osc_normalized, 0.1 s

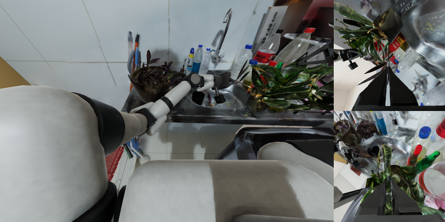R 497 -507 271, 50 47 -72, 49 -84 -21, 10. L 538 -286 154, 25 -96 -16, 66 29 -69, 3. Base. Camera 63 59 421, 70 0 -71, 0 -100 1

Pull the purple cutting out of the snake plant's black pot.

[0.000, 0.000, 0.000, 0.000, 0.000, 0.000, 1.00, -0.012, 0.014, 0.011, 0.000, 0.005, -0.006, 0.95, 0.000, 0.000, 0.000]
